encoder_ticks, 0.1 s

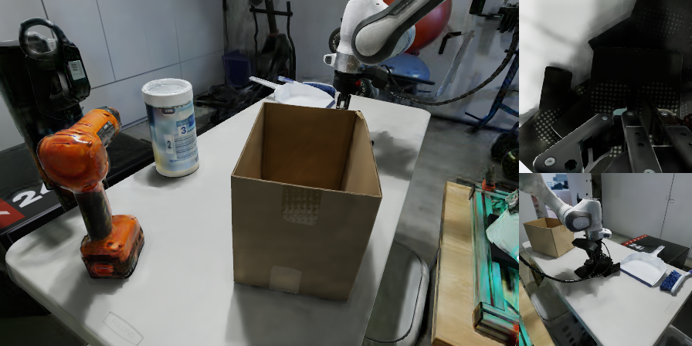R joints -18 6 4 -134 0 141 -24, 503 -119 43, 0 0 -100, -17 99 0, 12. Camera 305 753 434, 39 -73 -56, -87 -49 3
1848,2115,2097,529,2046,3647,1779,12

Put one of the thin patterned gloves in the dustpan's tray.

1847,2094,2096,547,2049,3608,1775,3
